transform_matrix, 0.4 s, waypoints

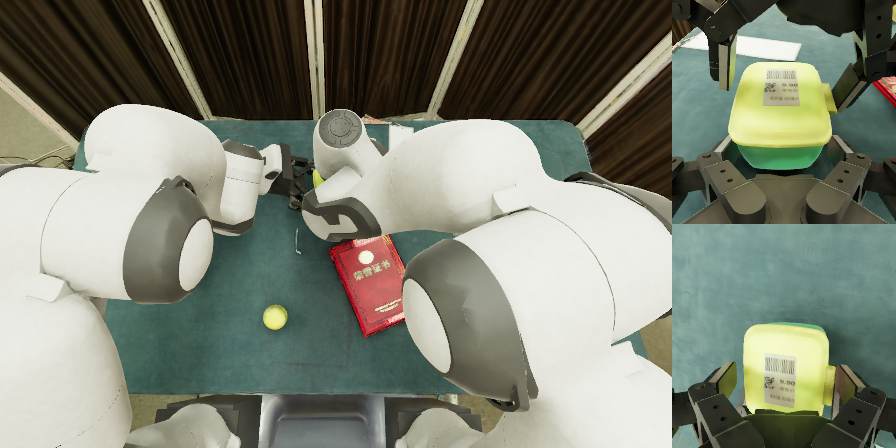R 575 -18 62, 25 4 -97, -95 -15 -26, 85. L 572 12 22, 12 -81 -58, -99 -15 1, 81. Camera 139 -31 851, 38 0 -93, 2 -100 0
right matrix: 0.157 -0.955 0.253 0.575 -0.988 -0.151 0.042 -0.018 -0.002 -0.257 -0.967 0.062; gripper: 0.085
left matrix: 0.092 -0.989 0.120 0.572 -0.573 -0.151 -0.806 0.012 0.815 0.005 -0.580 0.022; gripper: 0.081

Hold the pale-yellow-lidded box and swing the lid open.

right matrix: 0.156 -0.955 0.251 0.575 -0.988 -0.150 0.041 -0.018 -0.002 -0.254 -0.967 0.062
left matrix: 0.090 -0.988 0.123 0.574 -0.569 -0.152 -0.808 0.014 0.818 0.003 -0.576 0.023; gripper: 0.025
